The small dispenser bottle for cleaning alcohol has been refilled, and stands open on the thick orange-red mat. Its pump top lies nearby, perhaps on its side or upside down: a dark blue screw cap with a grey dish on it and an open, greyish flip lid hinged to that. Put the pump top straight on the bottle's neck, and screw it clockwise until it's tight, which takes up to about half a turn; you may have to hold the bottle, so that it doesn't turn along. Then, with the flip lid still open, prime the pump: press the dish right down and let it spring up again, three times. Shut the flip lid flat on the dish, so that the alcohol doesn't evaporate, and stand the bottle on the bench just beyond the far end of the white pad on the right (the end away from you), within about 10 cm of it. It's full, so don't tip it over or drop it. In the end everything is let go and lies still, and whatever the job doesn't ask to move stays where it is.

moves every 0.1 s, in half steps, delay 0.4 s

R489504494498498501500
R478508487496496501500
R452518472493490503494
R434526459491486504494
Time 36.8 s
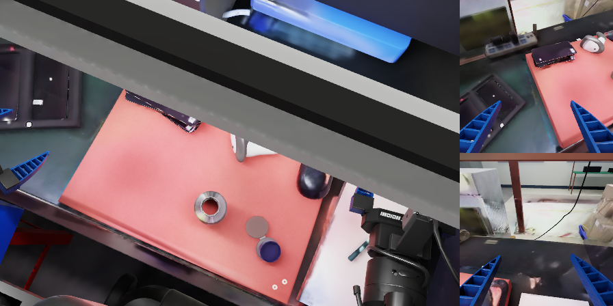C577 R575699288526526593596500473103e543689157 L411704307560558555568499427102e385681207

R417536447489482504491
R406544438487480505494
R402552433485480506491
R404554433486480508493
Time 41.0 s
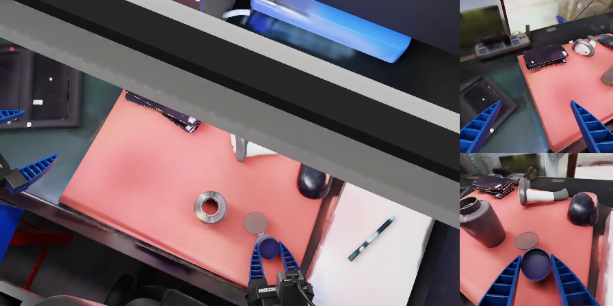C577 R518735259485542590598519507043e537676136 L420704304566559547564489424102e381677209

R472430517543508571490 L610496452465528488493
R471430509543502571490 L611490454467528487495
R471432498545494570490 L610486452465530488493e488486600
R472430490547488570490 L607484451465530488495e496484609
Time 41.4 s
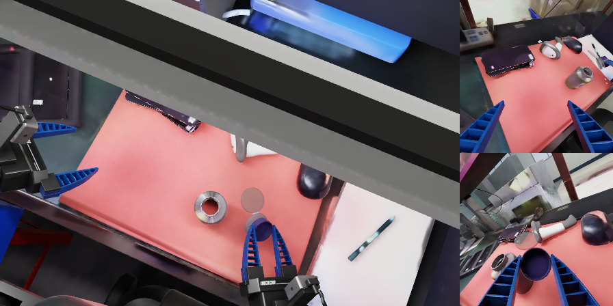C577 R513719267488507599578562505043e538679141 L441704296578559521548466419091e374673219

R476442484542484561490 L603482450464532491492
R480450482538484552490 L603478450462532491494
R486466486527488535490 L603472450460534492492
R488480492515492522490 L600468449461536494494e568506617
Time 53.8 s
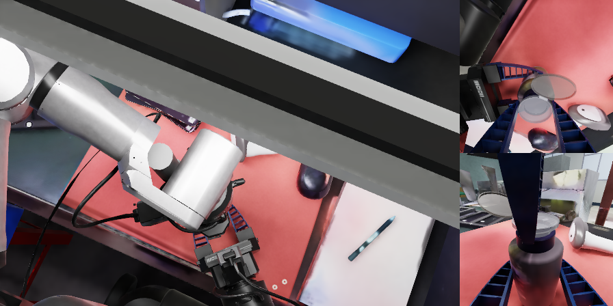C577 R489736278463509593593500537055e536692160 L490722275501600501479500598047e434626299

L502500499499578498500
L503498497499580498500
L505498496499580498500
L506498493499546498500
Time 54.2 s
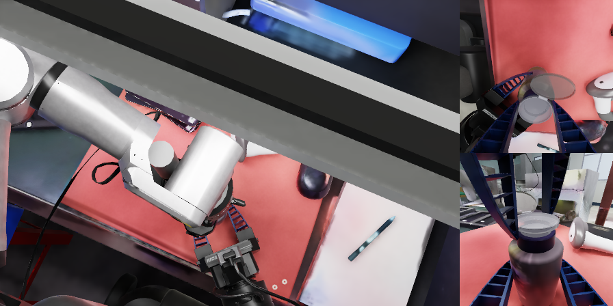C577 R489737278463509593593500537055e536692160 L490722276500600500545500590048e434627299

L507498491497512499500
L507498491
L507498491
L505498491
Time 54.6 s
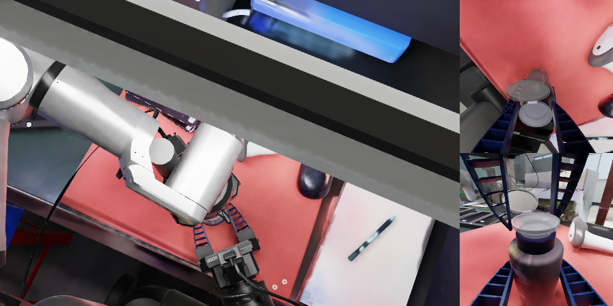C577 R489737278464509593593500537055e536692160 L490722277500600500580500560046e434627299

L505498491
L505498491
L505498491
L505498491
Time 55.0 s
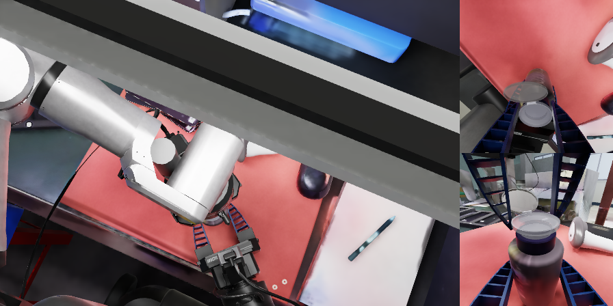C577 R489737278464509593593500537055e537692160 L490722276500600499582500558046e434626299

L506498493
L506498493
L504498494
L504498494
L504498494
L504498494
L504498494
L504498494
L504500494
L505500496
L505498496
L503498497
L503500497
L503500497
L503500497
L503500497
L503500497
L503500497
L503500497499500498514
L503500497499500498512
L501500502502500499508
L499500507
L498500505
L498500505
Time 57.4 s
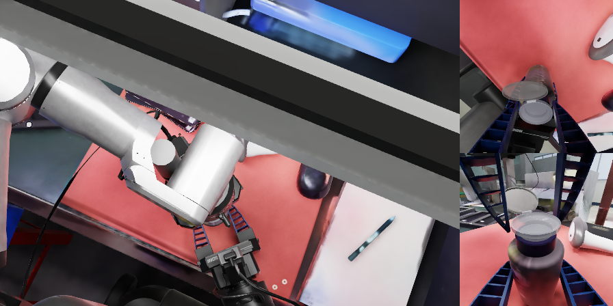C577 R489737278464509593593500537055e537692160 L490722274501600498582500557057e434627299

L501486497
L503472490
L505470491500484500492
L504478499500468500492
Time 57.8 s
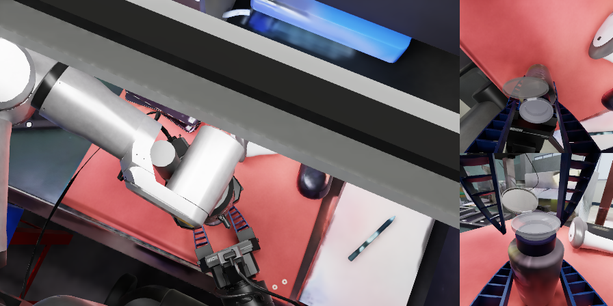C577 R489737278464509593593500537055e536692160 L491722275501600499582500557057e435626299

L503488501500478500483
L501496502502492499487
L501500502502494499467
L501502502501494502473
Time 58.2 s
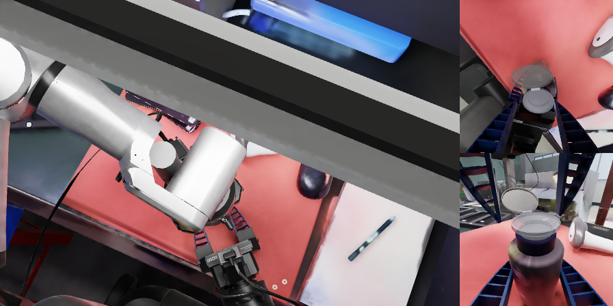C577 R489737278464509593593500537055e536692160 L491717273500600499574500567050e435624299

L500502500501496502473
L500502500500496500486e507486497
Le504486499
hold
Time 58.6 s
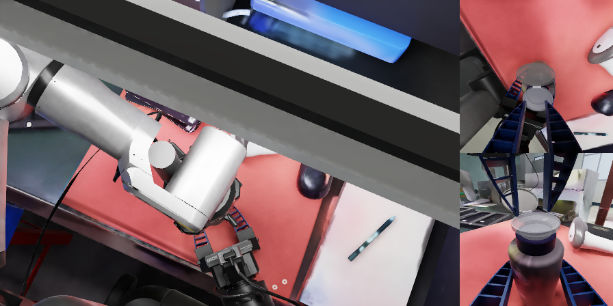C577 R489736278464509593593500537055e536692160 L491717274500600499571500571014e435623299

hold
hold
hold
L500504504
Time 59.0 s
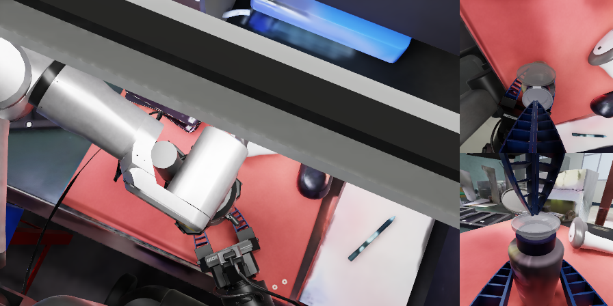C577 R489736278464509593593500537055e536692160 L491717274500600499570500572000e436622299

L497508508
L499512507
L499516503
L500518500
L500520500
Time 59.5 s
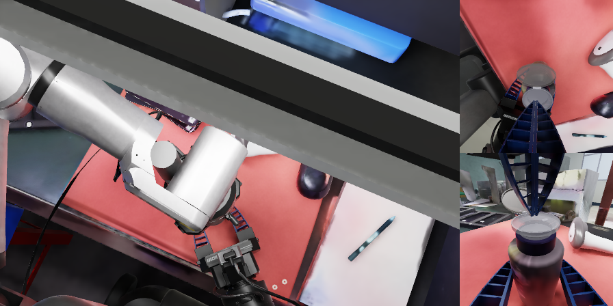C577 R489736278464509593593500537055e536692160 L491718274501600500570500572000e436623299

L500514500
L500508500
L500506500
L500506500
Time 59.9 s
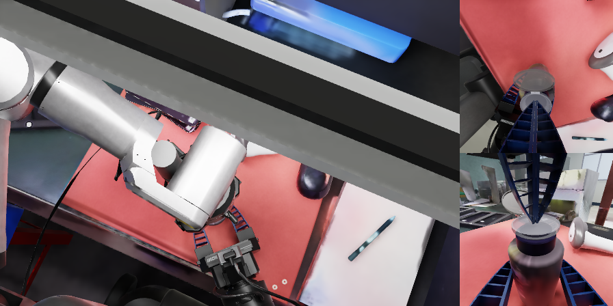C577 R489737278464509593593500537055e536692160 L491721275500600500570500572000e436624299

L500490500
L500474500
L500478500
L500492500
L500514500
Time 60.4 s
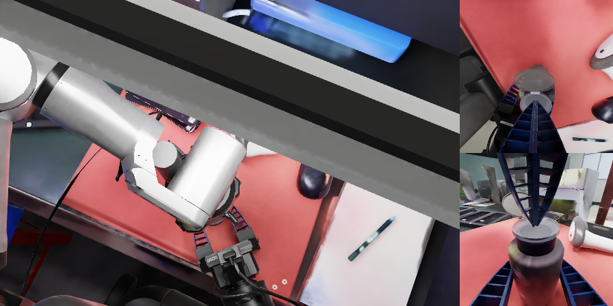C577 R489737278464509593593500537055e536692160 L491721275500600499570500572000e436624299

L500530500
L499524498
L499510496
L499506498
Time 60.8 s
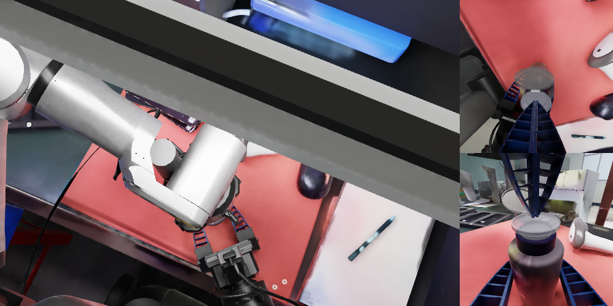C577 R489736278463509593593500537055e536692160 L491718275501600500570500572000e435623299

L497506499
L497490499
L497476499
L499480498
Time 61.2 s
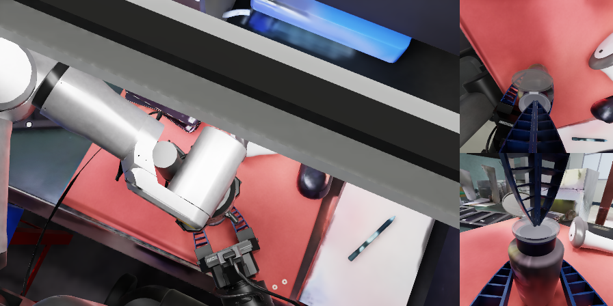C577 R489737278463509593593500537055e536692160 L491721275501600500570500572000e436624299

L500492500
L500514500
L500528500
L499524498
L499510496
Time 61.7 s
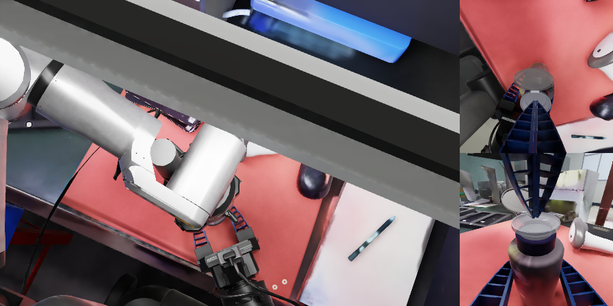C577 R489736278463509593593500537055e536692160 L491718275500600499569500572000e435623299

L499506496
L499506498
L499506498
L497506499
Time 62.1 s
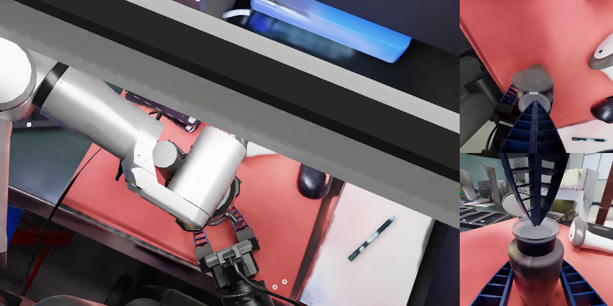C577 R489737278463509593593500537055e536692160 L491721275501600500570500572000e436624299

L497506497
L497506497
L497506499
L497506499
L497506499
L497506499
L497506499
L497494497
L496482495
L479460513
L461446531
R500506500 L448448553
R500506500 L440460560
R500506500 L451498550
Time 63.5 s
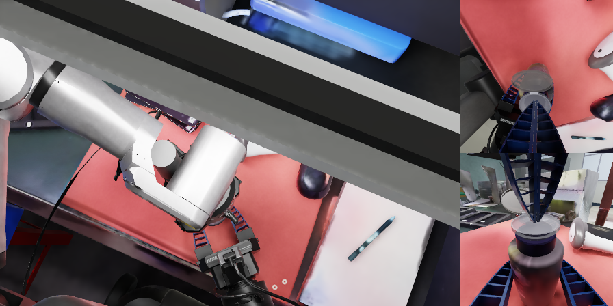C577 R489736278463508593593500537055e536692160 L489717275500600499570501571000e432622298

R500504500 L468532532
L482548514
L491546506
L505512491
